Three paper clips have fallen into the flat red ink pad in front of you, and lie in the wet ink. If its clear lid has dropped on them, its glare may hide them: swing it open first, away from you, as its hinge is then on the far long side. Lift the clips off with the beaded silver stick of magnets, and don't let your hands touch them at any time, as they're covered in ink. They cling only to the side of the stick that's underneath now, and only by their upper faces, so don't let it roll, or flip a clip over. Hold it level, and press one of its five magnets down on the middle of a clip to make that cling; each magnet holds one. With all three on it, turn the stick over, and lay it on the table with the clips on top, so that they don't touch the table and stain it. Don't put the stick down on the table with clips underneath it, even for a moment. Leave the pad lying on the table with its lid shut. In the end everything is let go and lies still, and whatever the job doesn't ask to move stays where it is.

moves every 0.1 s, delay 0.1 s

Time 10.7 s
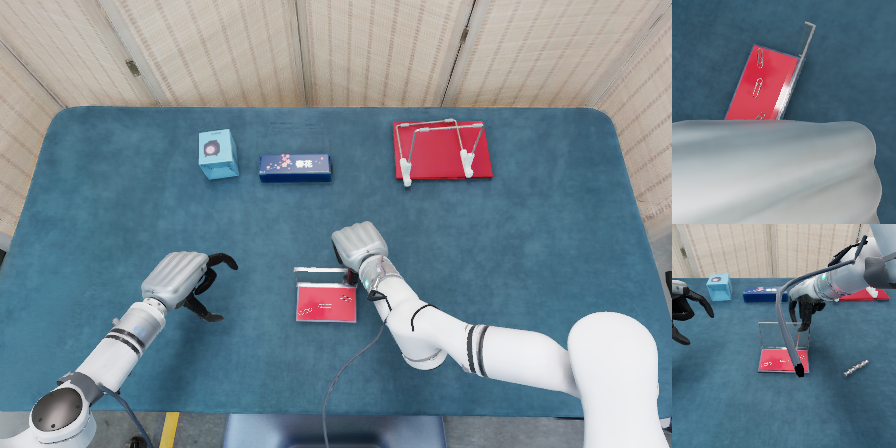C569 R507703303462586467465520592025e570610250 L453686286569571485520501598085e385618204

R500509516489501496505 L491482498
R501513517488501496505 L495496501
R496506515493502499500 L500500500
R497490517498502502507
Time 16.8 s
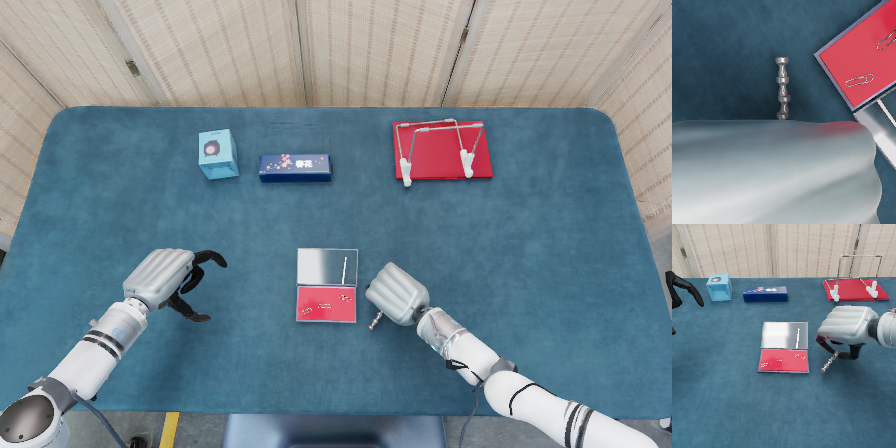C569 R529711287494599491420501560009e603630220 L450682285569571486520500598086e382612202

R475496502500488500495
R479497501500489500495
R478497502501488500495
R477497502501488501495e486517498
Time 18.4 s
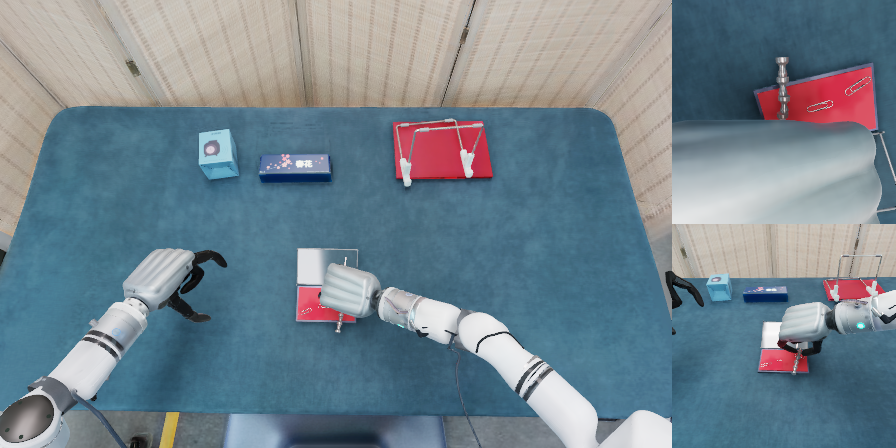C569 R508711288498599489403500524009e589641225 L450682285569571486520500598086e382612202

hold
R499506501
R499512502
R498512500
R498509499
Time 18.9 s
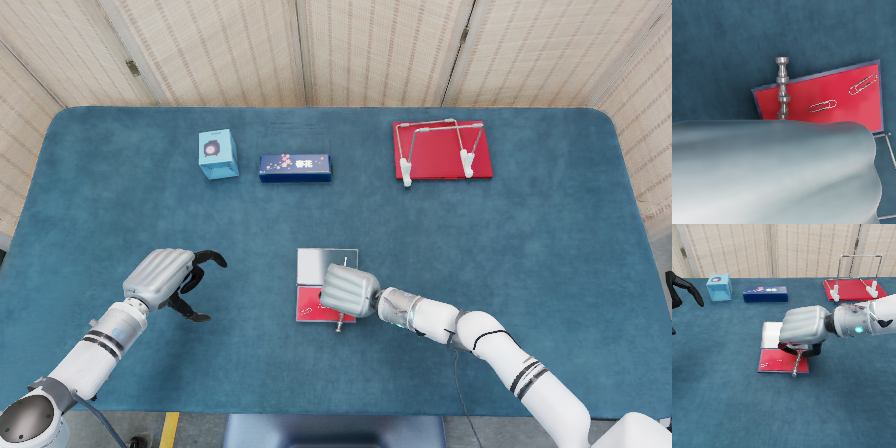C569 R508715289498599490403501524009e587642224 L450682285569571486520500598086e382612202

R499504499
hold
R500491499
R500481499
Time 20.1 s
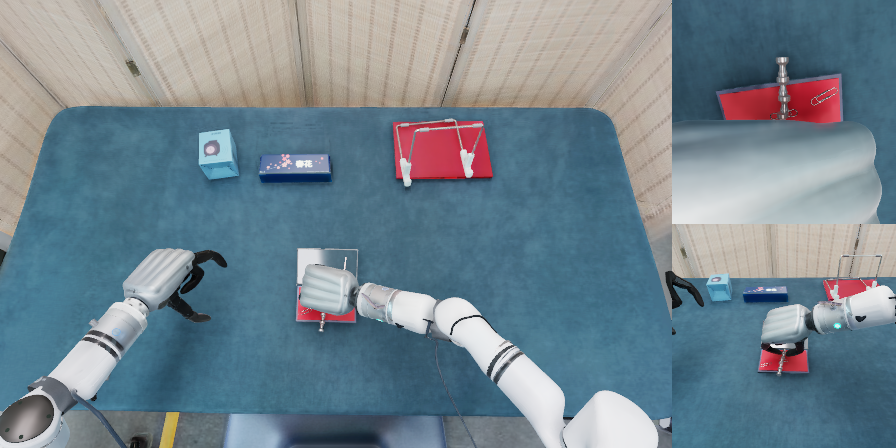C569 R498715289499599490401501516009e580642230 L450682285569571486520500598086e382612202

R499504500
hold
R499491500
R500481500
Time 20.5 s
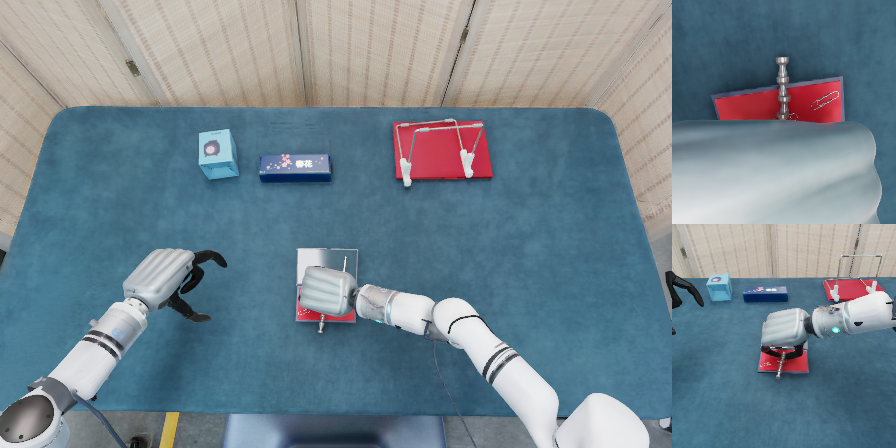C569 R497714288498599488401500516009e579642230 L450682285569571486520500598086e382612202

R490483504
R480491507
R476497504 L504500500500498492495
R480501503 L508500499499496485495
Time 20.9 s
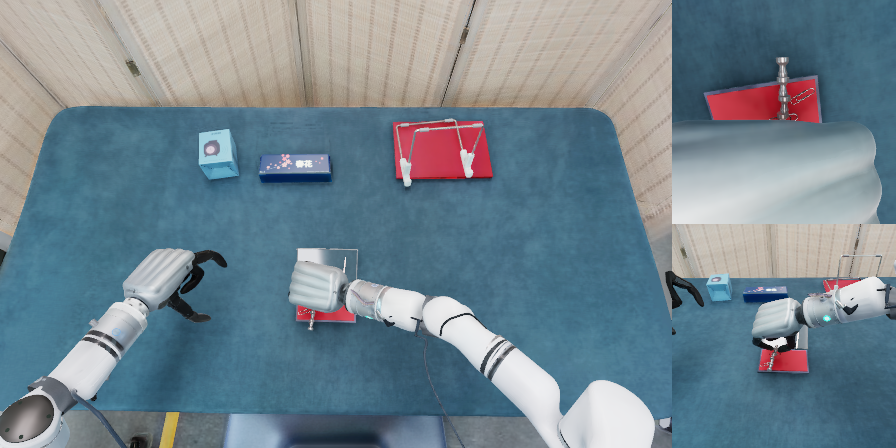C569 R491710290498599489401500516009e578639233 L451681285573567487519499598086e383615199

R490510502e488502503 L509502498498495483491
R496516501e488507498 L510500499499495483492
R499515499 L510501499499495483490
R498509498 L510501498498495482492
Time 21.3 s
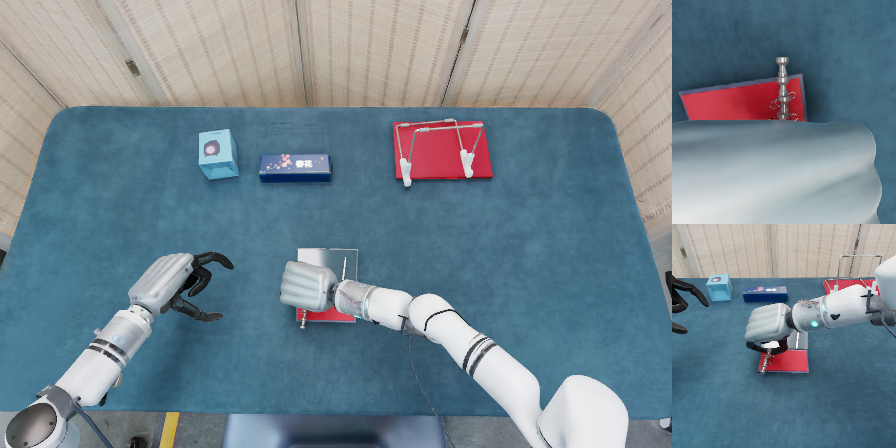C569 R489715290499599490401501516009e573641234 L455682285588547492511497599073e389628189

R498504499 L510500498498495482489
L510500499499495483492
R500491499 L510500499499495482490
R500481499 L510500498498495482492
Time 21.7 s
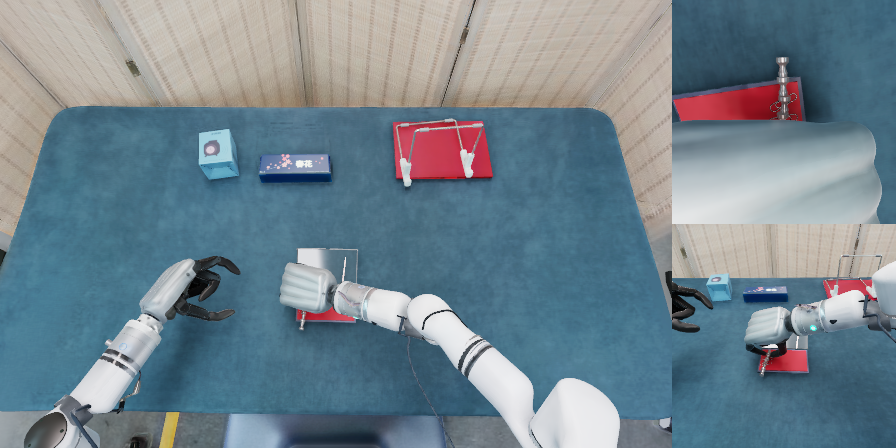C569 R488714289498599488401500516009e573640234 L460682285597523498502496600058e399640180

R502476503 L509500499498496485490
R504478505 L507500499499497488493
R503482504 L505500500500497491500
R502488503 L503499500500498494500
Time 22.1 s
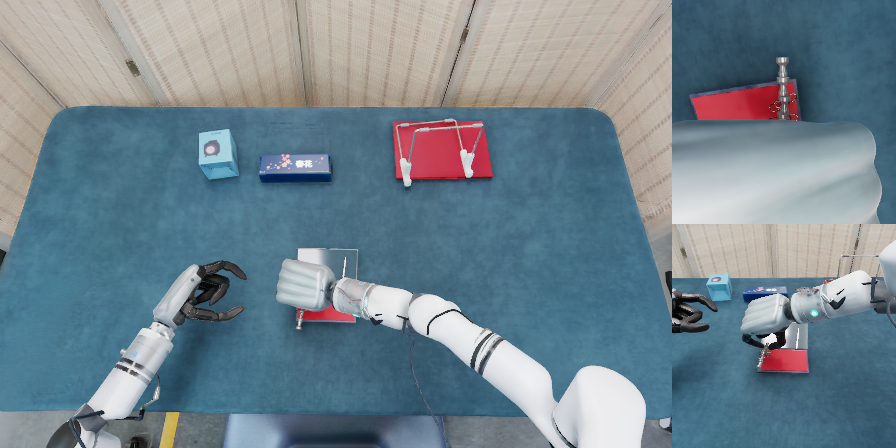C569 R488707289498599488401500516009e577635237 L463683285600507503497497600048e408647177

R501490502e506487507 L502499500499499495494
R501491501 L501500500499499495494
R501490502 L501500500500498495500
R501492502 L502500499500498496500
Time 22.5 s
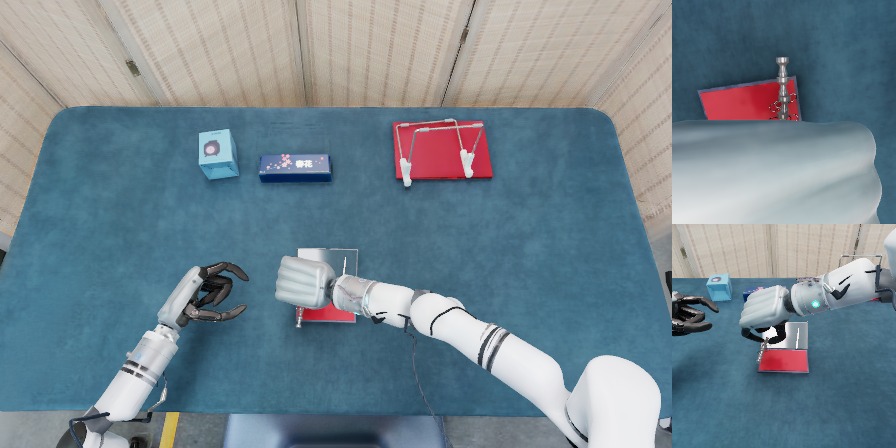C569 R488702290498599489401500516009e580631239 L464682285600499505495498600042e412649176

R501492501 L501500499499499496500
R501492501 L501500500500499496500
R501492501 L501500500500499497500
R500496501
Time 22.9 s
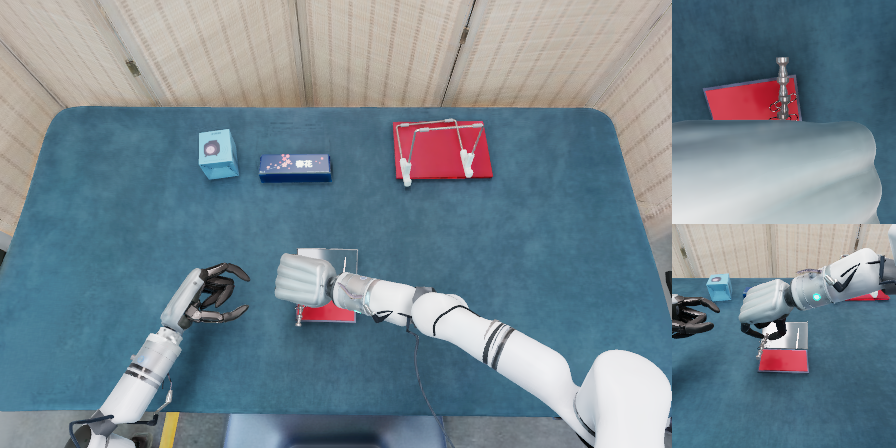C569 R488700290498599489401500516009e581628241 L464682284600494506493498600042e415651175

hold
hold
hold
R500499500496505505495
R499498499492509510495
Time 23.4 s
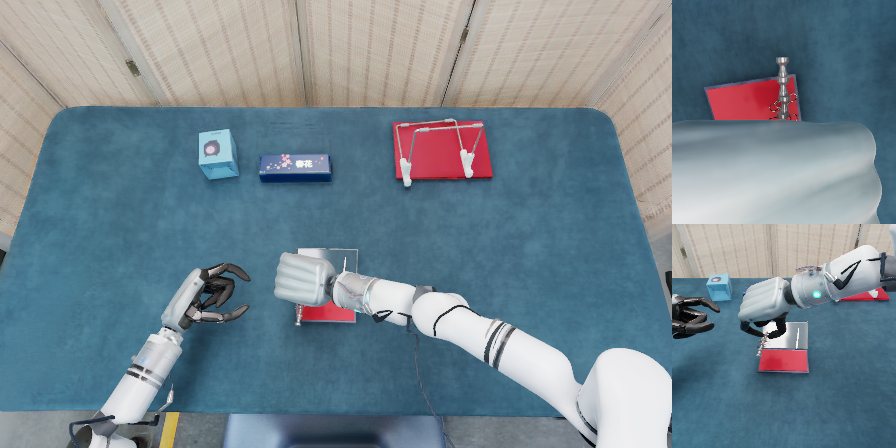C569 R488699290496599487402498518009e581629240 L464682284600493507493499600042e415651175

R499499498490511512495
R499499496490510512495
R499499496489510512495
R499499497489511512495
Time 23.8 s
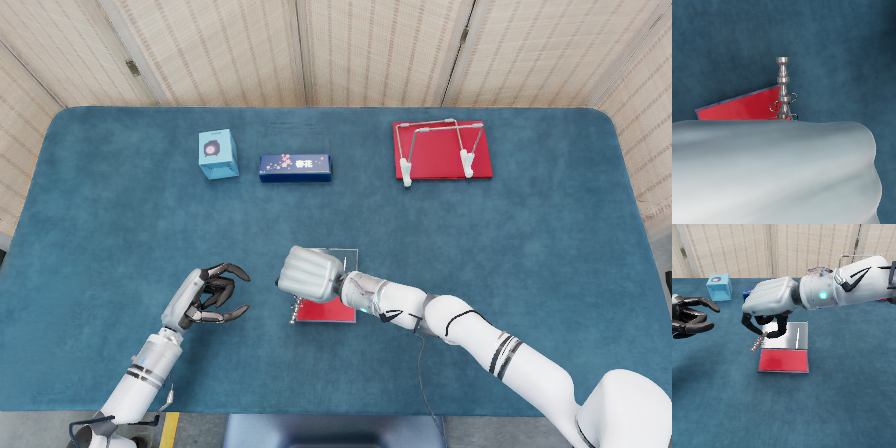C569 R488698289479595476406487532009e583635235 L464682284600493507493499600042e415651175

R499499497490511513495
R498498497490511513495
R498499497489511512495
R498499497489511512495 Le494498502
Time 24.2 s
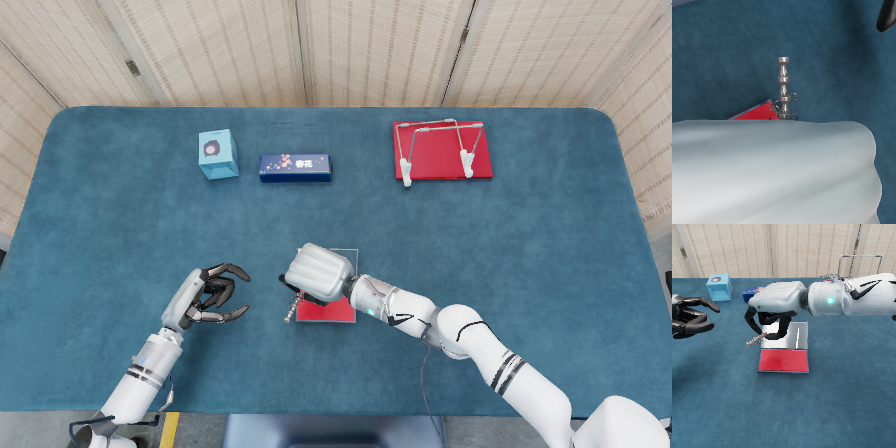C569 R487697288457584466416478550009e583643226 L464682284600493507493499600042e415651175

R499498498490511513495 Le494497502
R498498497490511513495
R498498497489511512495
R498498497489511512495
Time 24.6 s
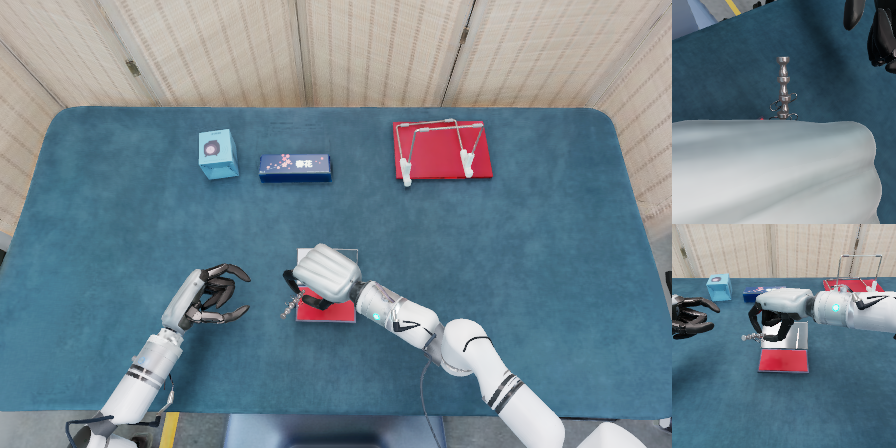C569 R487697287441571463428474564009e582648220 L464682284600493507493499600042e414650175

R499497498490511512495
R499497498490511513495
R498497498490511513495
R498497498489511513495
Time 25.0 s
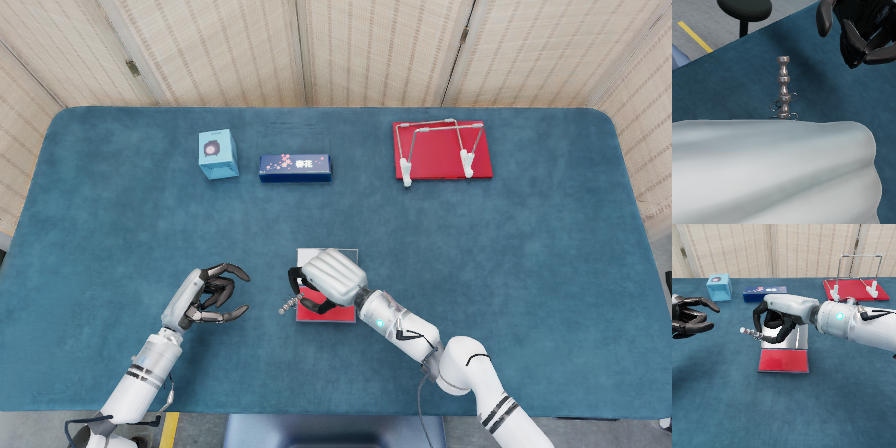C569 R486696286423552464445474580009e580653212 L464682284600493507493499600042e414650175

R498497498490511513495e494507485 L508498497
R499497499490511512495 L515496494
R497497496487511514495 L518495494500500499493
R498497497489511514495 L516497495500500500493
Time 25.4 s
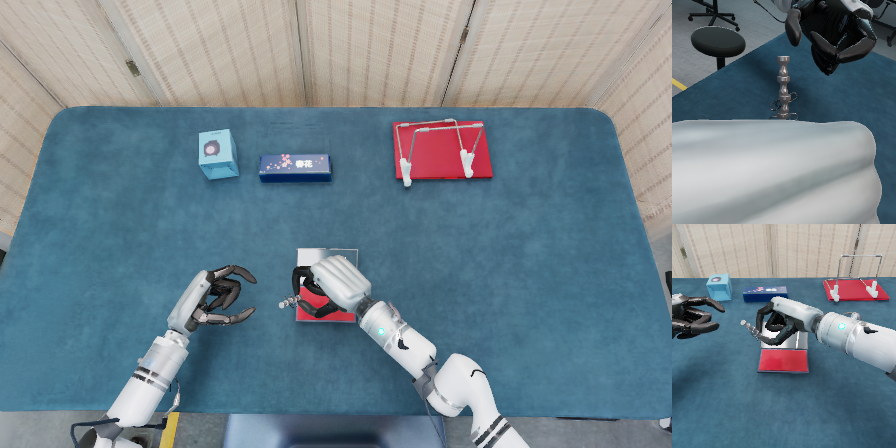C569 R485695285411535470461478590009e578655206 L469681283600493506493499600038e415651174

R498496497487511515495 L514498497500500500494
R498495498487512516495 L514498498
R497495497488512515495 L512498500
R498495498489511514495 L511498500
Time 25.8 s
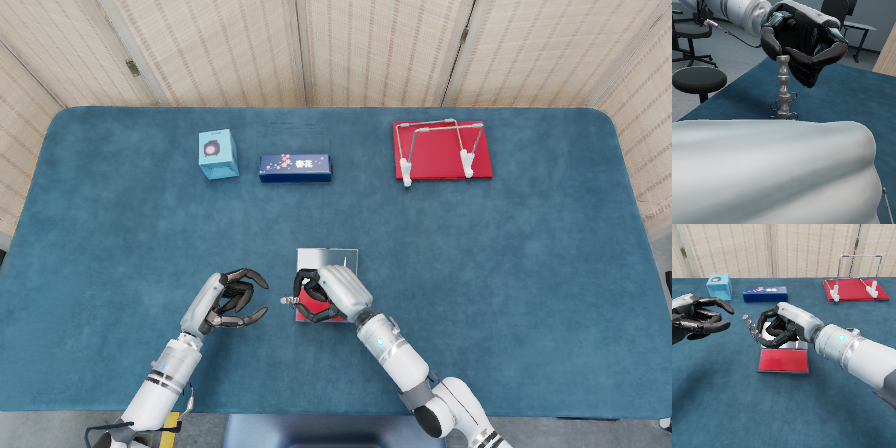C569 R485695284404517479477487596009e579656205 L474681282600493506494499600032e418651173

R499496500493507509495 L507499500
R500497500495506507495 L506499500500500500494
R499496499493507509495 L506499501500499500494
R498497498494506508495 L507498500
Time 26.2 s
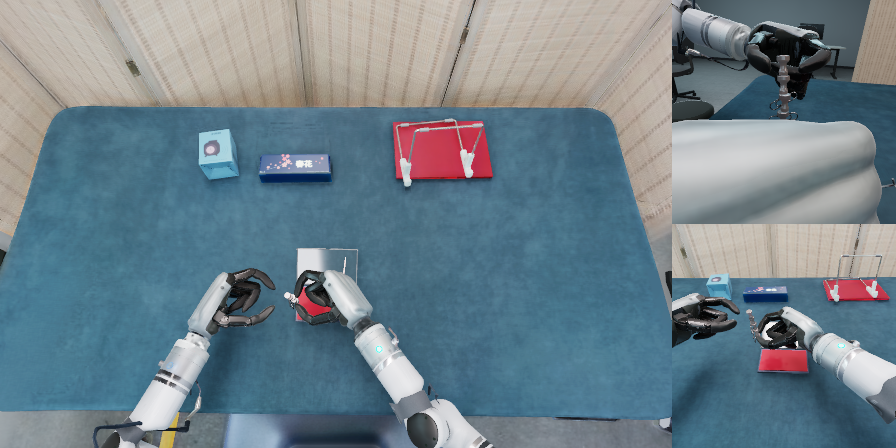C569 R485694284401502489489497599009e579656205 L477681282600493507493499600027e419652173

R498497500497503504495 L507498500
R499498500 L507499501e501501502
R500498500e506493516 L505499500
Re506493516 L503497500
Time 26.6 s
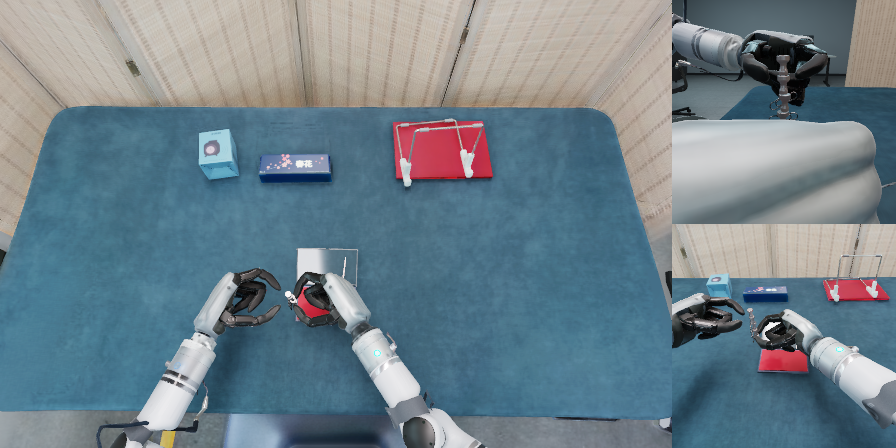C569 R484693283400497493493501600009e579655205 L479681282600495507493499600026e421653173

R501498502
R500499502
R499500500
hold
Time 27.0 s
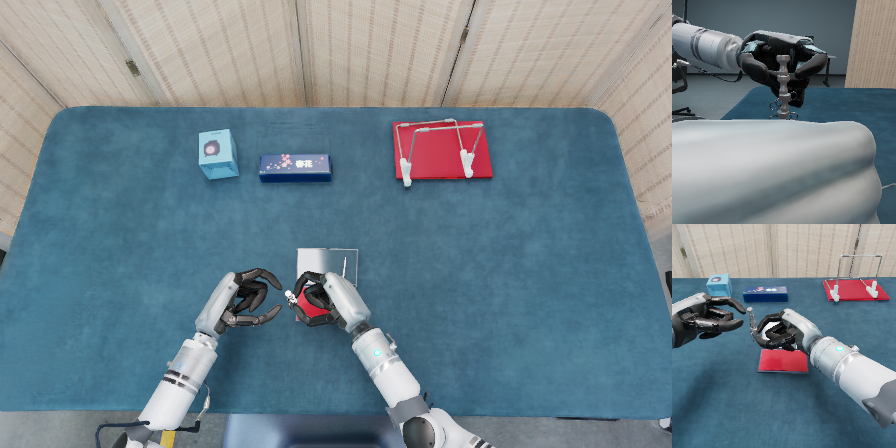C569 R484693283400497493493500600009e580654208 L480680282600493507493499600026e421653173

hold
hold
hold
hold
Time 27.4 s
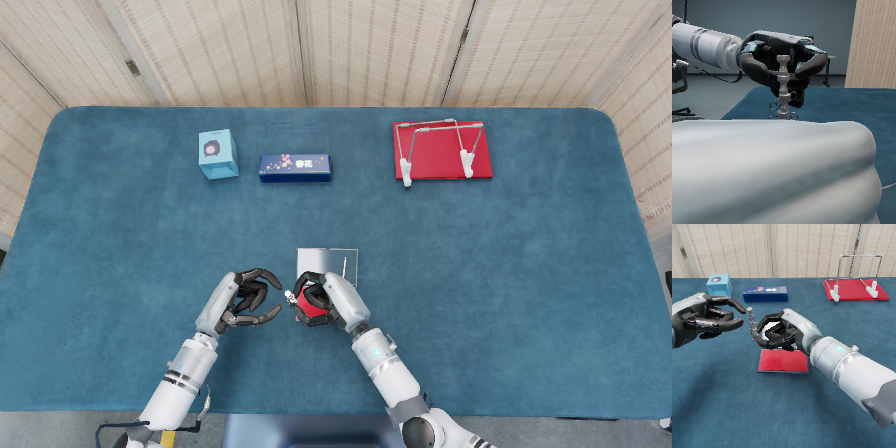C569 R484693283400497493493500600009e580654209 L480680282600493507493499600026e421653173

hold
L504497501499500500500
L507496502498500500500
L507496502498500500500
L502499501
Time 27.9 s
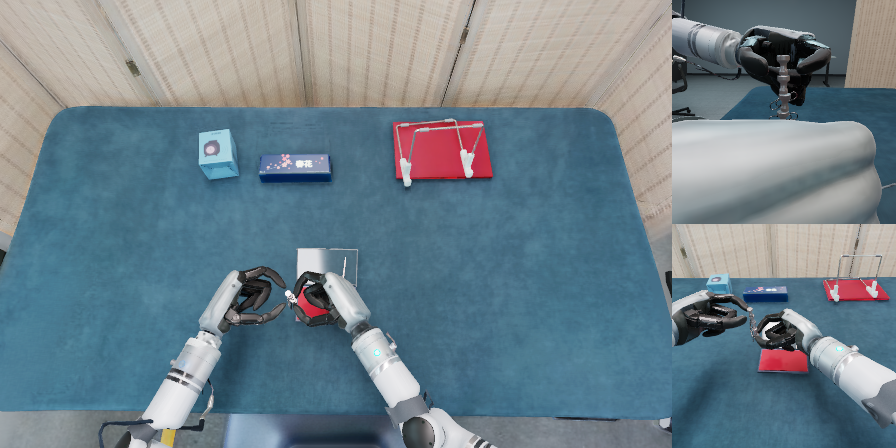C569 R484693283400497493493500600009e580654209 L482679283599493507493500600026e421653174

L503500500499500500493
L505501500499500501493
L506499500
L505499501
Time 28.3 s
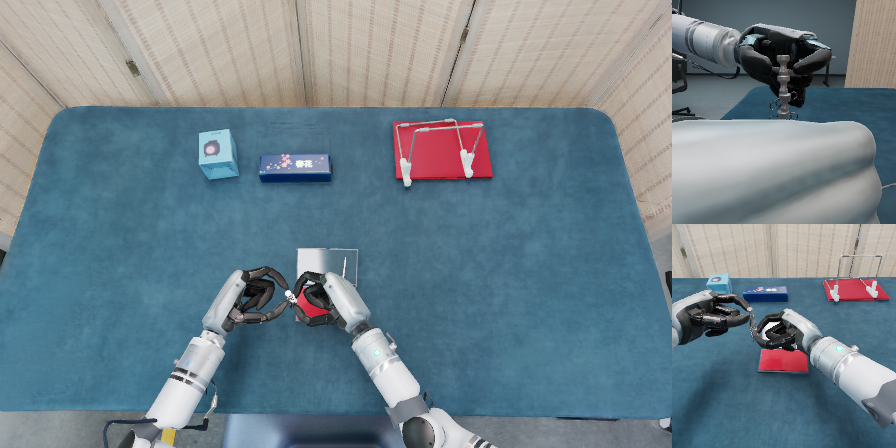C569 R484693283400497493493500600009e580654209 L484678283599493508493502600019e421653174

L504500501
L502500500
hold
L500501500500500500482
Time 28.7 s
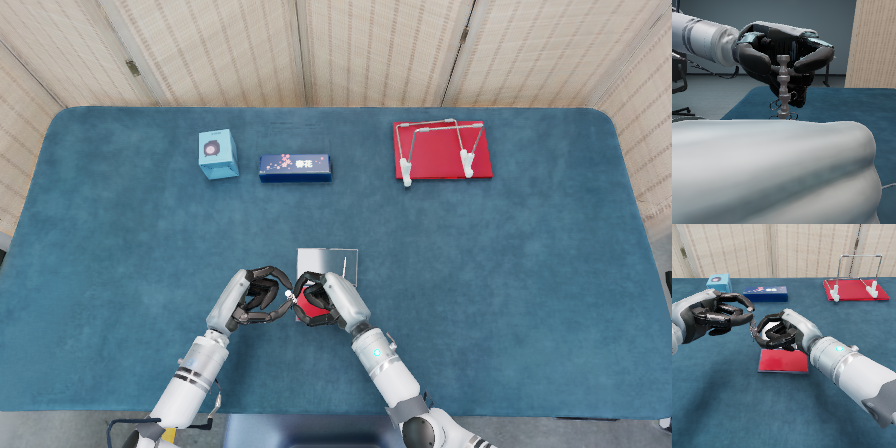C569 R484693283400497493493500600009e580654209 L485678283599493507493502600019e421653174

L500501501500500500482
L500501501500500500494
L500501500500500500494
L499500500500500500494
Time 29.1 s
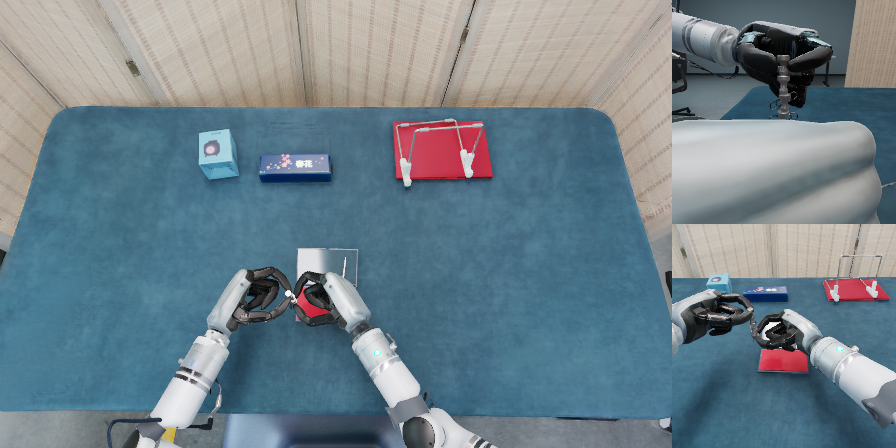C569 R484693283400497493493500600009e580654209 L485678283599493507493502600009e422653175

L500500500
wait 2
R501499500500500500514
R502499500500500500511
R506499500500500500514
R510500500500501500509e510491511
R522501502500499497516e521485515 L496506500501501508494
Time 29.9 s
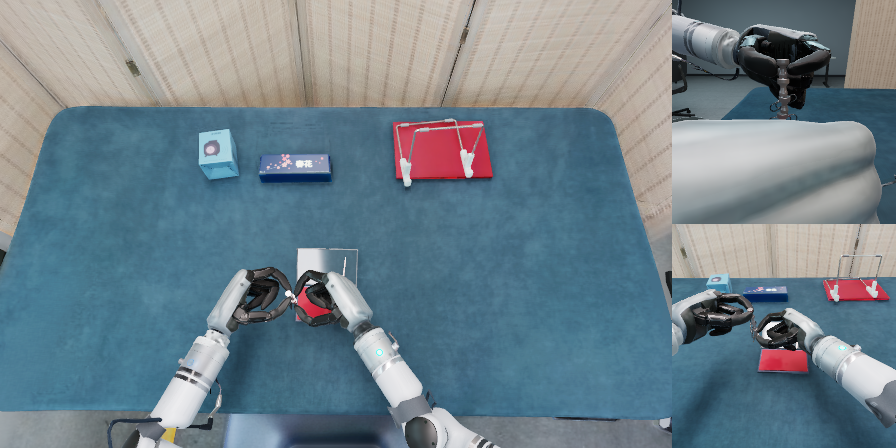C569 R485693283400496493493501600016e582653210 L485678283599493507493502600009e421653175

R531499506501497494514 L491512500501501516494
R528501512501496488509 L490514499501501519494
R517503514500493484505 L491514498501502518494
R508499514500492485505 L491514498500502518494
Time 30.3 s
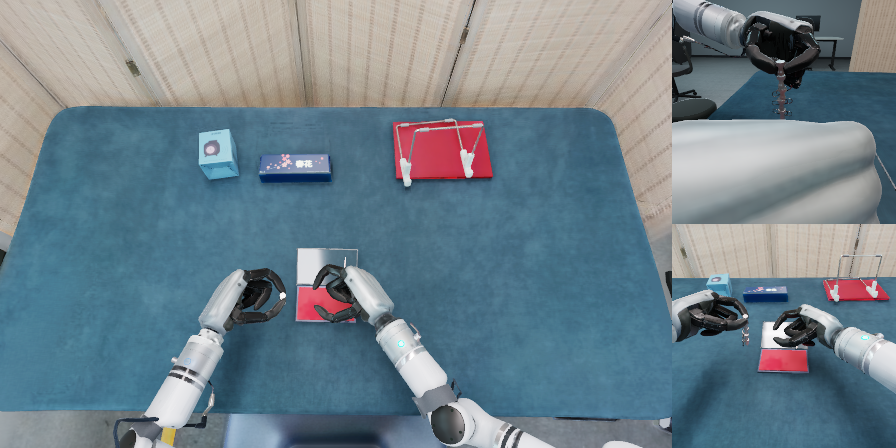C569 R495694287402512487487501599029e590644218 L481684283598518506494499600009e416652177

R506500514500492484500 L491514499500502519494e481493516
R505500514500492484500 L491513499501502519494
R505500515501492484500 L490514499501502519494
R506500516501492483500 L491514498501501518494
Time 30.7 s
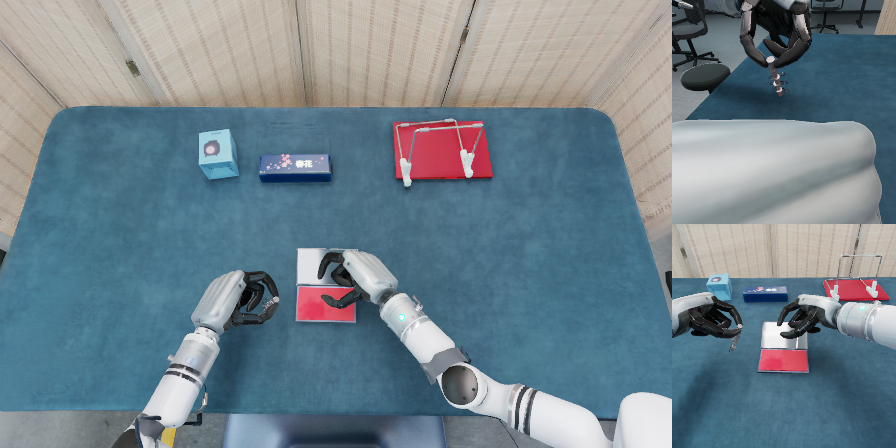C569 R497695292408532477478504597030e591633230 L477689282591541504497499600009e411650181

R506500516501492482500e484452540 L491513498501501518494
R507499517501492482505 L492513499501501518494e490494525
R506499518502492483505 L492513499501502518494e490494528
R505499517502492483505 L490514499501503520494
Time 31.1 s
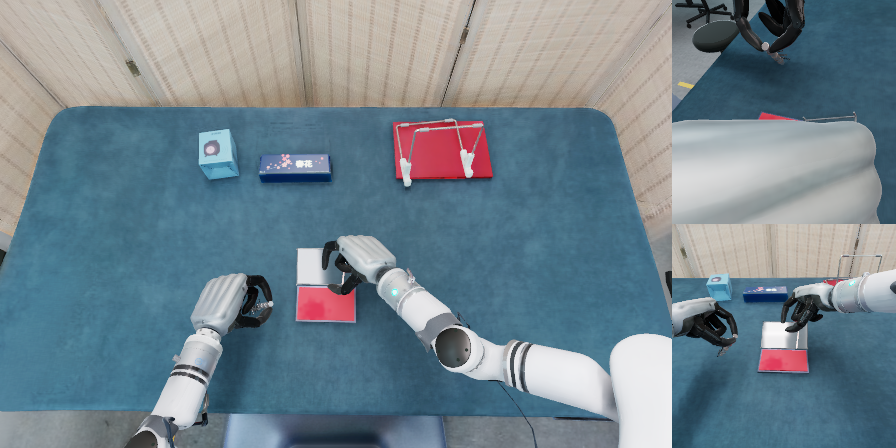C569 R500696297422554468469510594032e584615245 L473695282577563503498498600009e408649188

R505500516501492483500e461457523 L491513499501501518494
R504499516501491483500e455458519 L493513499501501517494
R504498517502490482500 L493514499500502518494e506500522
R502498516502491483500 L492513499501501518494e506499525
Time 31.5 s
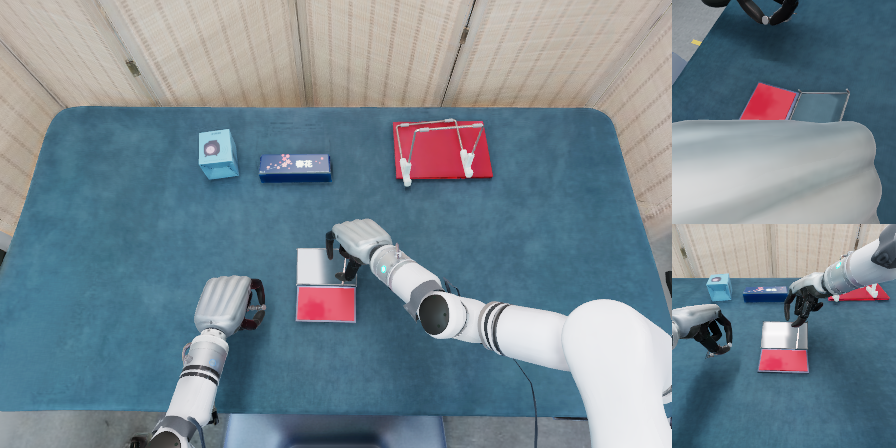C569 R503698303442571461461518590033e569599252 L469701281557582501502498600009e410649195

R502499515501491483500 L491513499501502518494
R501500514501491483505e445483498 L491514498501502518494
R500501513501491482505 L493513499501501518494
R501503512501489481500 L494513498501501518494e517501522
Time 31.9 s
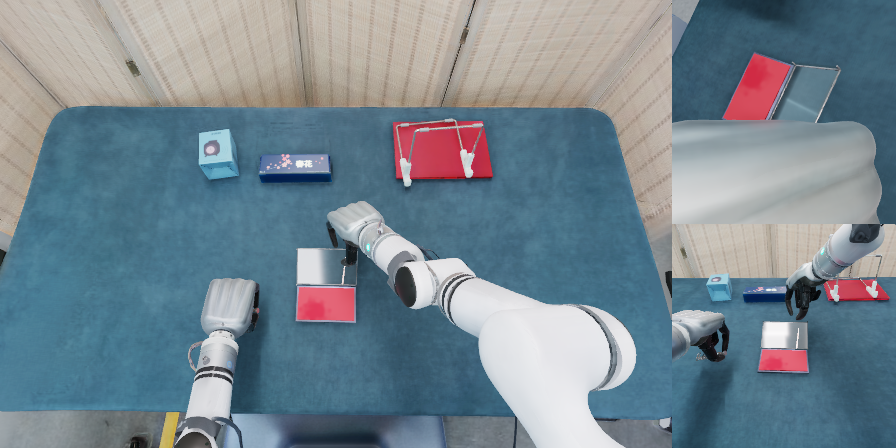C569 R506698310469585457457528586035e548592252 L464708281528596500505499600009e414650204

R500504511500491483500 L494513499501501517494e516499524
R500511507500493487496 L495513499501502515494
R499516503500495492500 L500512499500501511494
R501517500499497495500 L501509499500501508494
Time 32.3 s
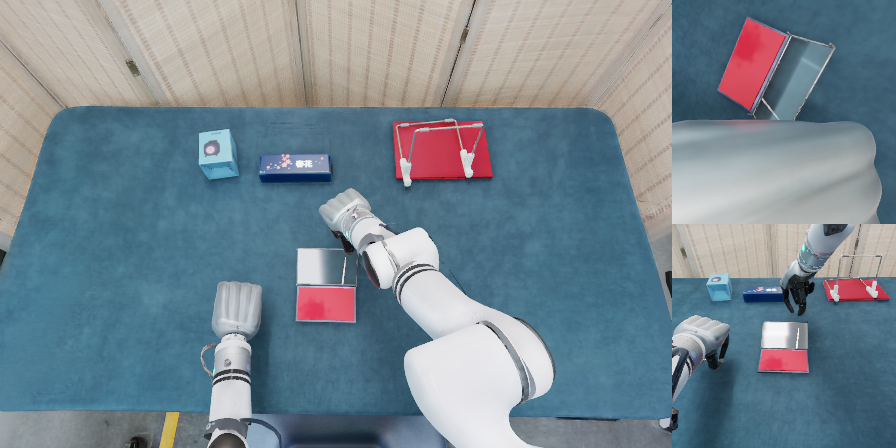C569 R506700315488589457455534582035e536595249 L461713280509600500506499600009e420650210

R502514501499498496500 L502507499500501506494e510498514
R502511501500498496500 L500506499500501505494e509496516
R501508500 L501504500500501504494
R501505499e507506502 L499505500
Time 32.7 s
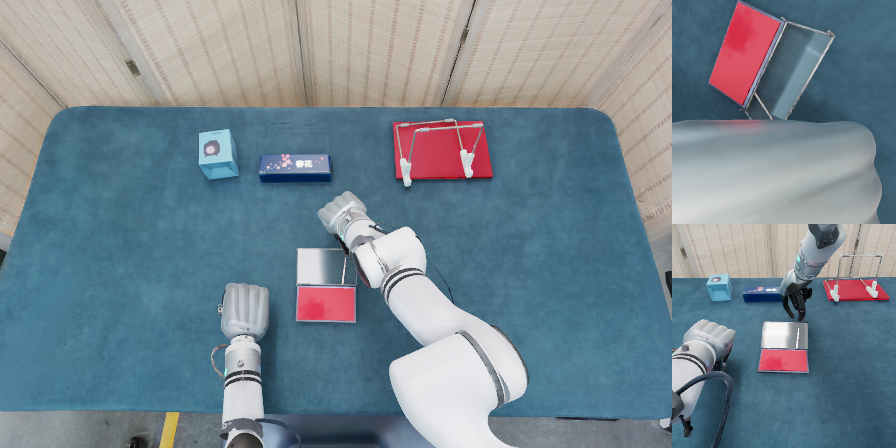C569 R506705315494590456454536581035e534601248 L462716280501600500507500600009e424650214

R501502500e509503503 L501506499
R504500501 L501507499e503496510
R502499501 L502505499e503495512
L499503500
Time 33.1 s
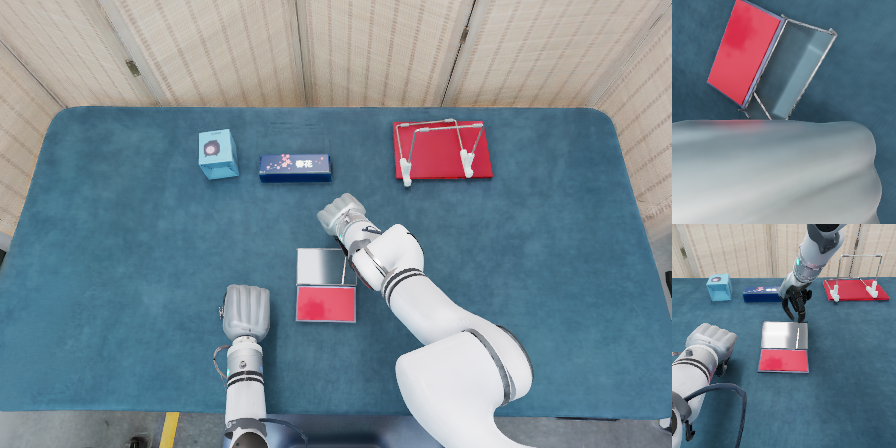C569 R507706315495590456454537581035e536602249 L462718280501600500507500600009e425650215

L499503500
L499502500
Le501498505
L502501499
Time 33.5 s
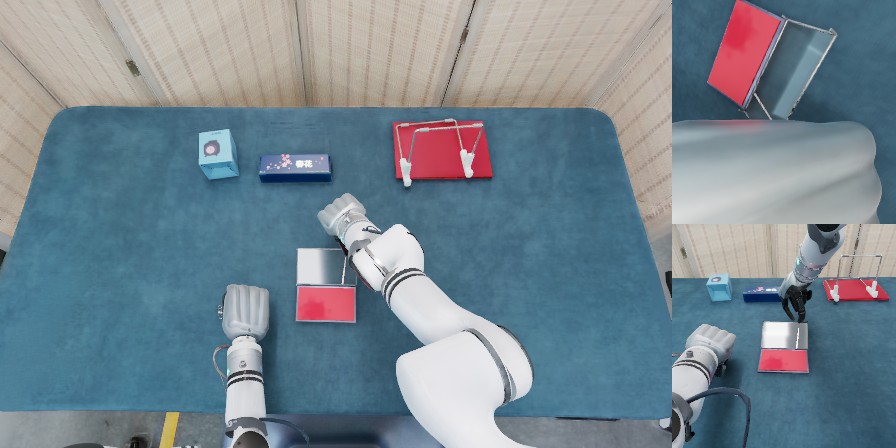C569 R507706315495590456454537581035e536602249 L462719280500600500507500600009e426649217

hold
hold
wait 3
R499505491 L500500500500500500514
R498509481 L500500500500500500508
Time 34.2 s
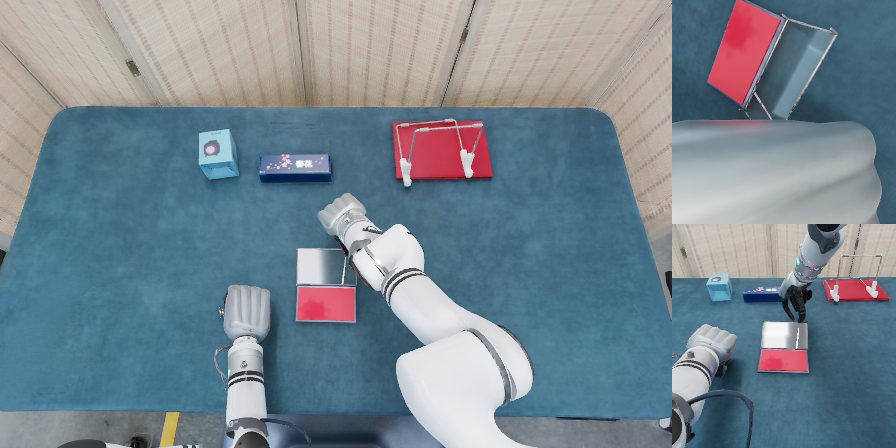C569 R507706315495590456455537581035e535601248 L462719280500600500507500600009e426649218

R498496478506499503493 L500499500500500500512
R497480481512499506493 L499498500500500500510
R496474481516499507500 L501486499500500499515e496491512
R494478477518499508500e440511455 L502474497500500498512e493488516
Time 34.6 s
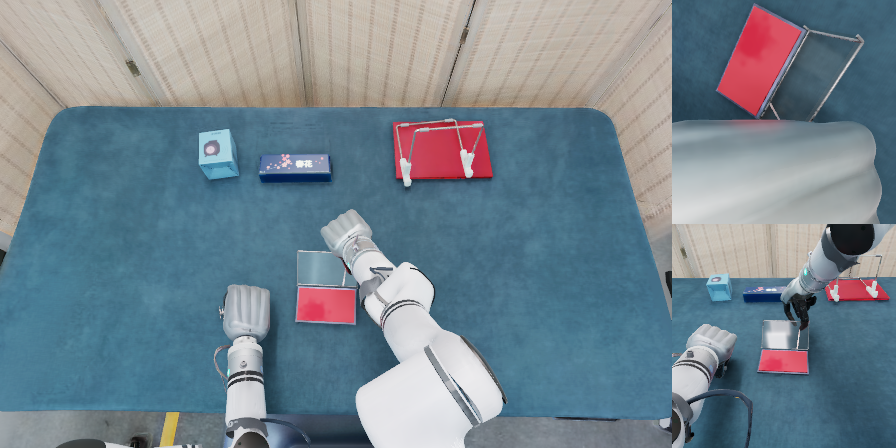C569 R507704306488593466453525585028e524595242 L462718280500600500507500600019e425648218

R497488474512497507500e430554430 L493470494500500494518
R497498481506494499500 L491484495500500495515
R497504489502494495500e479545458 L491497499500499500509
R499503497501498498500e491529475
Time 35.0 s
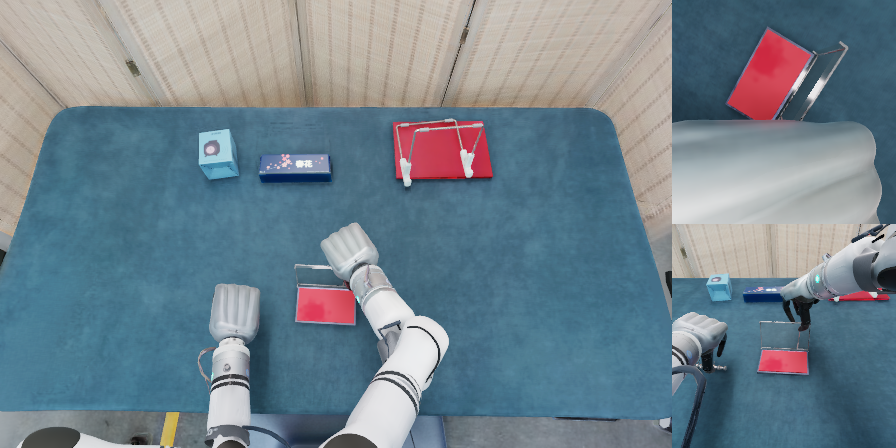C569 R506698300478595478452509588028e505605224 L460709278505600500507500600036e419644221

R500500500500500500500 L500500500
R500500500
hold
R499498501
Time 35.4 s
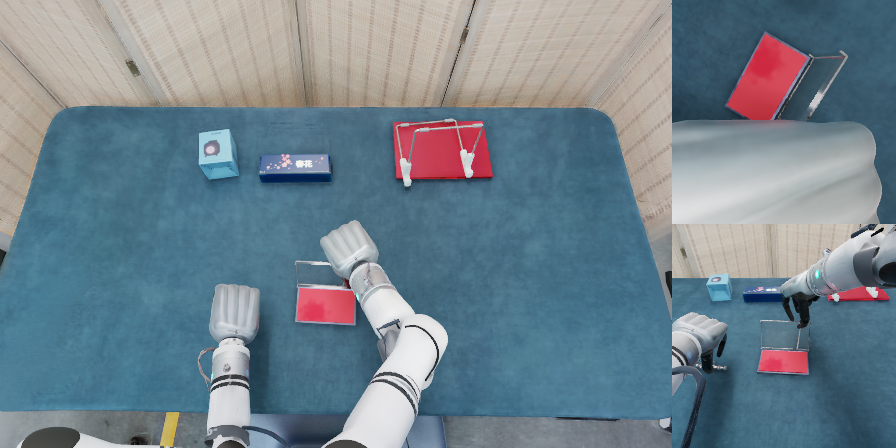C569 R506697300477595478453509588028e505605223 L460709278505600500507500600036e419644221

hold
hold
hold
hold
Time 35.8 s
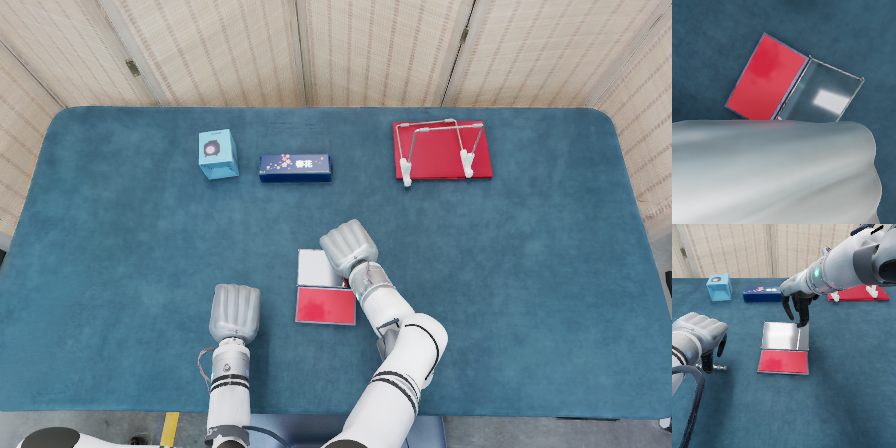C569 R506696300477595478453509588028e505604223 L460709278505600500507500600036e419644221

hold
R501501500e501499501
R504503500498502499500e503493506
R508506499495505498500e507484512
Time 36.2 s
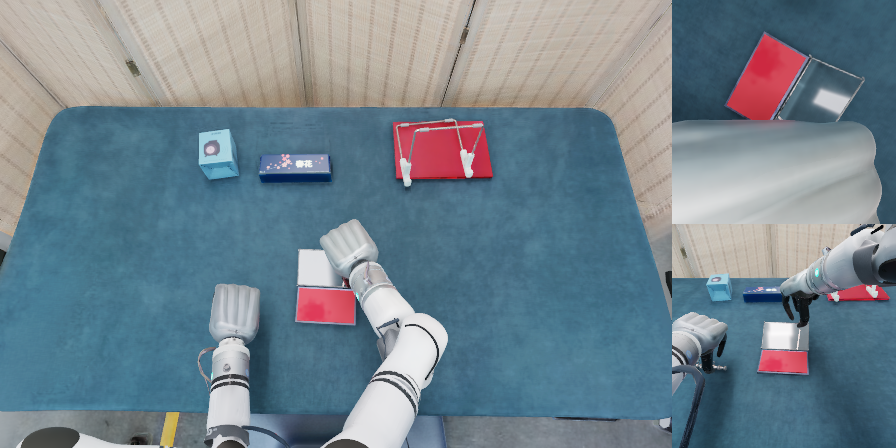C569 R506697300478595478453509588028e505603224 L460709278505600500507500600036e419644221

R508506498493507498500e511475517
R506503497491508498500e517468521
R503498496490507498500e522463523
R498490496490504499500e528460523
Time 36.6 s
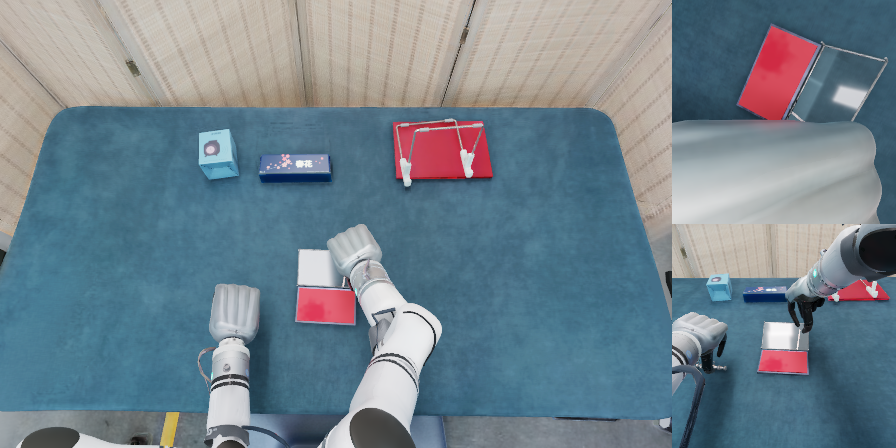C569 R509700298481593469461522590028e510593231 L460709278506600500507500600036e419644221

R494481498490502500500e534459521
R493471502491500500500e539459518
R494461506492497500500e542460514
R497455509494496501500e543463509
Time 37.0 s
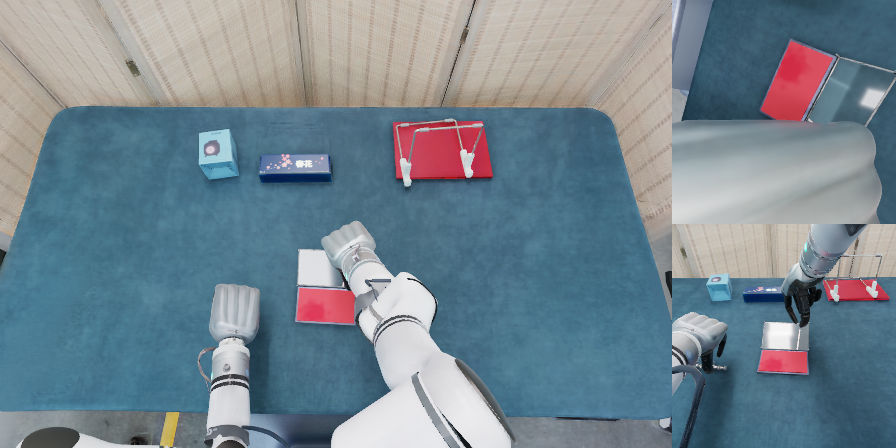C569 R507692296485588455461536585028e523578239 L460709278506600500507500600036e419644221

R502451513497495500500e541468505
R504452513499496501500e536473501
R507457512500495499500e531478498
R509467510501497499500e524485498
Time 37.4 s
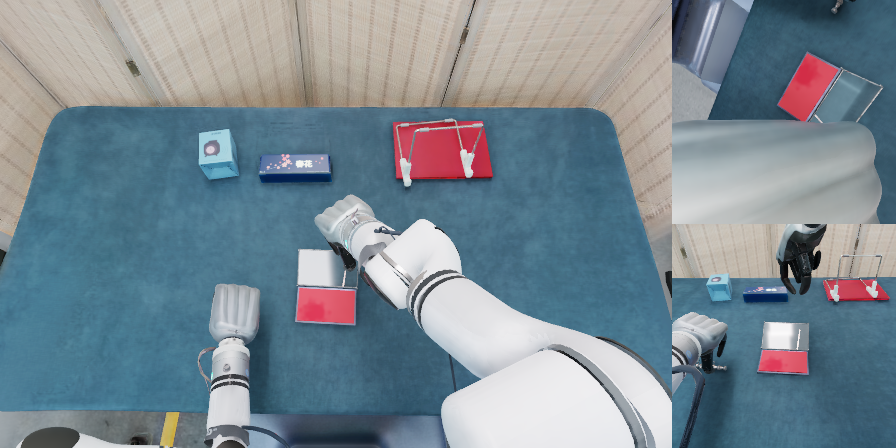C569 R507672300492586450453541578028e539565241 L460709278505600500507500600036e419644221

R506480506501498500500e515491498
R504492503e506497499
hold
hold
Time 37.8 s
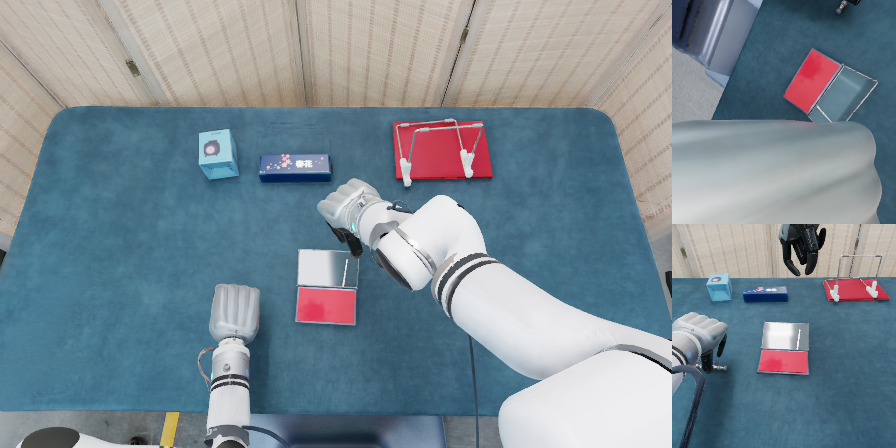C569 R508667301493587451452540578028e544562241 L460709278506600500507500600036e419644221

hold
hold
Re513503505
Re526508509
R504500502e532512511
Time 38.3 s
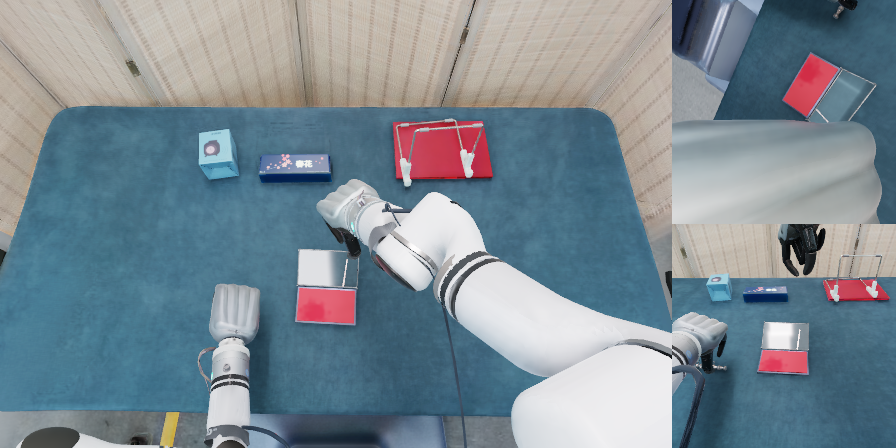C569 R508667301492587451452540578028e548563243 L460709278505600500507500600036e419644221

R502500501e533516512
R502500500e534521512
R505500501499505502500e535525512
R506500502498507502500e535530512
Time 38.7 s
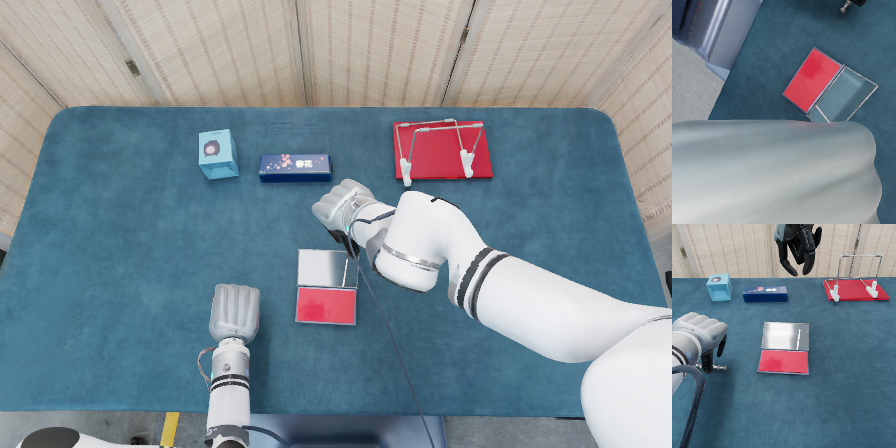C569 R508667301497587451449540576028e556568246 L460709278506600500507500600036e419644221

R503497504499506503500e535536512
R501494507501505502500e537545512
R503493509502505502500e539554512
R504491512503506503500e539563512
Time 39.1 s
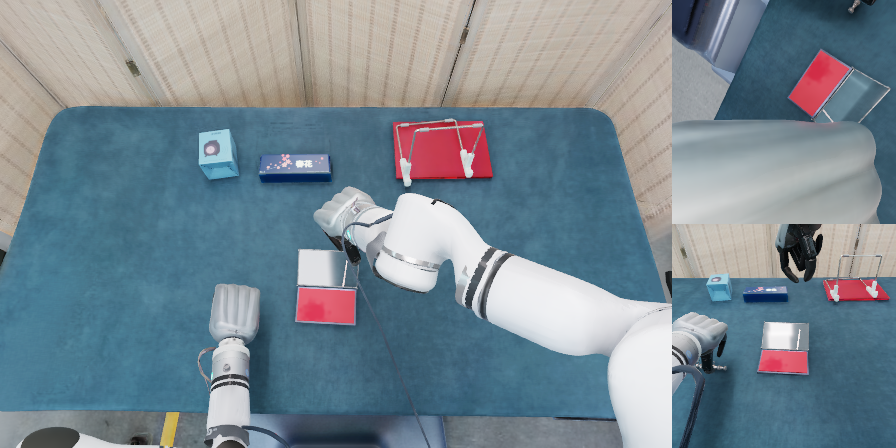C569 R508669298498586448449543574028e561573249 L460709278506600500507500600036e419644221

R505489514503507503500e539572511
R507487517504508504500e537581509
R509485520504510504500e534581507
R511483523505511504500e532574506
